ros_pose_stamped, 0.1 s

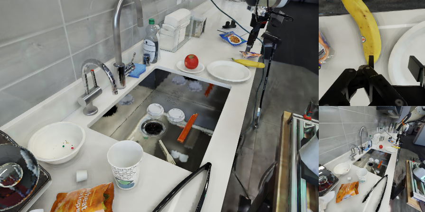R 341 -572 282, 0 -1 -100, 4 100 -1, 58. Camera 272 604 695, 35 -71 -61, -88 -48 6
pose: {position: {x: 0.3413, y: -0.5715, z: 0.2822}, orientation: {x: 0.021, y: 1.000, z: -0.004, w: 0.002}}
gripper: {position: 0.0579}

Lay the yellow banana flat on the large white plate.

pose: {position: {x: 0.3270, y: -0.5922, z: 0.2647}, orientation: {x: -0.005, y: 1.000, z: -0.002, w: -0.002}}
gripper: {position: 0.0581}
